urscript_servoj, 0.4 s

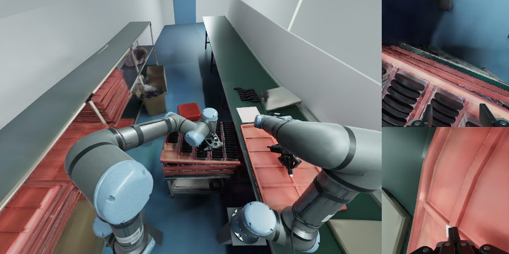R joints -107 -106 -112 -96 72 -121, 241 -606 88, -73 -11 -68, 62 32 -71, 1. L joints -126 -106 -102 -61 90 121, 377 -132 128, 0 0 -100, -39 92 0, 59. Camera -110 -53 902, 66 2 -75, -1 -100 -3
servoj([-1.8665, -1.8469, -1.9622, -1.6737, 1.2491, -2.1171]) # right
rq_move(251) # right
servoj([-2.1944, -1.8538, -1.7865, -1.0727, 1.5730, 2.1101]) # left
rq_move(83) # left

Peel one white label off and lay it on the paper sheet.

servoj([-1.6971, -2.0008, -1.6909, -1.6097, 1.2429, -2.3016]) # right
rq_move(255) # right
rq_move(81) # left
